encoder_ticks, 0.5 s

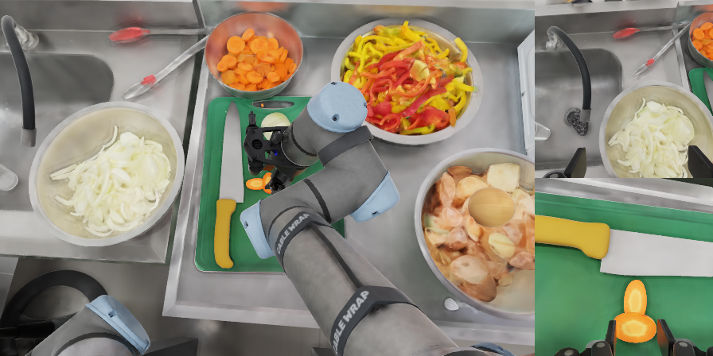R joints -58 -102 -127 -31 108 -67, 439 -62 57, -2 35 -94, 98 17 4, 40. L joints -45 -52 -111 -86 70 43, 372 334 417, 48 -1 -88, -3 -100 0, 88. Camera 171 -107 808, 33 6 -94, 8 -100 -4
1389,890,603,1693,3277,1287,40,1536,1452,784,1071,2843,2533,88

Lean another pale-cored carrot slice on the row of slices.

1397,912,593,1667,3253,1243,40,1536,1452,784,1071,2843,2533,88
